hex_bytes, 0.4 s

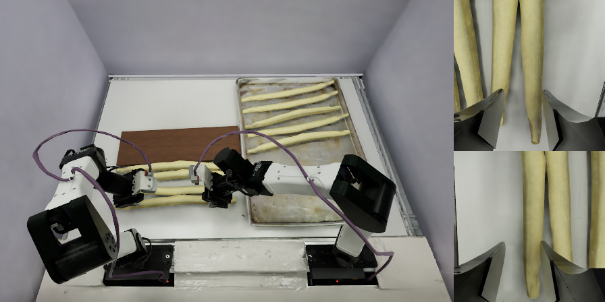R -49 798 281, -73 68 -5, -1 6 100, 42. L -278 791 288, 53 84 10, 12 4 -99, 46. Camera 859, 1 87 50, 100 -1 0

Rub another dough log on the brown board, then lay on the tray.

80280B8008008008008207F67FA8037F47FF808743
